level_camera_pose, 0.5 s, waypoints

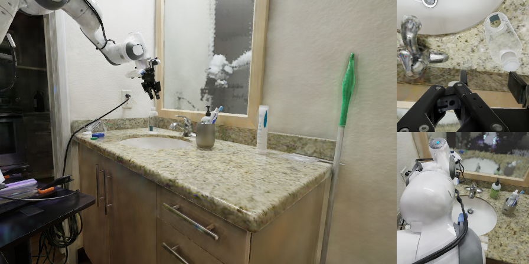R -251 -12 1234, 24 93 28, -76 0 65, 56. Camera 204, 0 14 99, 100 -3 0
R437497558524593528424500565056

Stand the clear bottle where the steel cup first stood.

R430504568525593528424500565056
